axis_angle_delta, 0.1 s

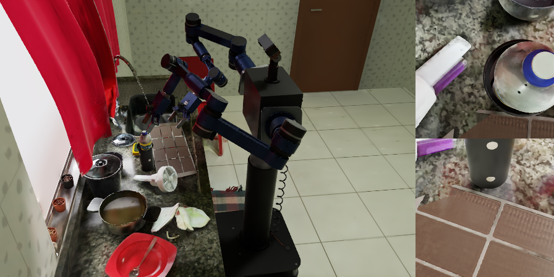R 404 -134 385, 68 32 -66, 42 -91 0, 75. L 535 -32 441, 56 12 -82, 21 -98 -1, 74. Base. Camera 450 1430 1360, -12 -82 -56, -99 14 0

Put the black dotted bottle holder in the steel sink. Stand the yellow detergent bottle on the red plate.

right position: 0.0 0.0 0.0; gripper: 7.5
left position: 0.0 0.0 0.0; rotation: 0.52 0.60 -0.61 0.1; gripper: 7.5
base: 0.2 -0.9 -0.7
